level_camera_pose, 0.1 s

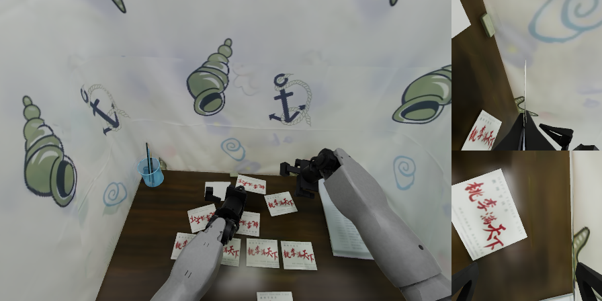R 265 710 460, -22 94 25, 16 -21 96, 90. L 55 682 420, 34 38 86, 14 -92 35, 1. Base. Camera 808, 0 75 66, 100 0 0
R566678365478594525516479596090 L514671355534538586514408535001 B500500500

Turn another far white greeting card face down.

L513671355533538586515408535000
